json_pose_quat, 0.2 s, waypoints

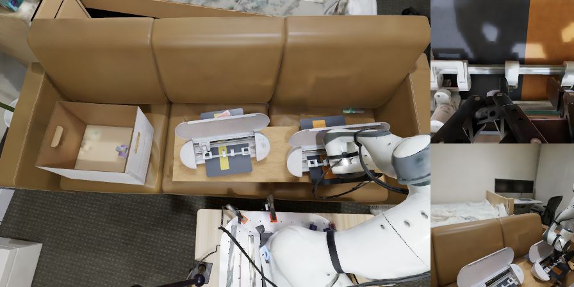R 381 -320 115, 18 0 -98, -9 100 -2, 50. Camera 155 203 1242, 26 4 -96, 0 -100 -4
{"arm": {"position": [0.381, -0.320, 0.115], "rotation": [0.088, -0.048, 0.995, -0.004], "gripper": 0.050}}

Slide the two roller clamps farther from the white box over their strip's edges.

{"arm": {"position": [0.380, -0.310, 0.114], "rotation": [0.090, -0.047, 0.995, 0.003]}}
